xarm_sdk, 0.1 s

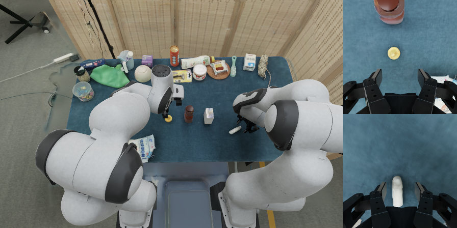R 356 -320 41, -10 17 -98, -88 -47 1, 50. L 403 102 167, 0 0 -100, -100 -2 0, 62. Camera -45 53 1088, 42 2 -91, 0 -100 -2
right.set_servo_cartesian([356.3, -320.1, 40.5, 179.5, 11.5, -62.3])
right.set_gripper_position(496)
left.set_servo_cartesian([402.7, 102.1, 167.2, 179.9, -0.1, -89.0])
left.set_gripper_position(617)

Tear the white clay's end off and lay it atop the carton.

right.set_servo_cartesian([362.9, -318.9, 24.2, 180.1, 11.1, -61.4])
right.set_gripper_position(500)
left.set_gripper_position(622)
